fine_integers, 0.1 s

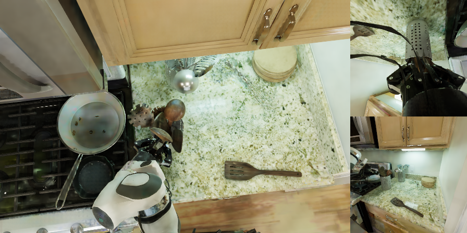R 473 148 202, 66 -41 -63, 51 86 -2, 24. Camera 263 112 1104, 31 -1 -95, -5 -100 -1
47318,14794,20213,5860,21902,-3065,2415

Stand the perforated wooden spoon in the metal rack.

47809,14711,20086,6065,21661,-3114,4
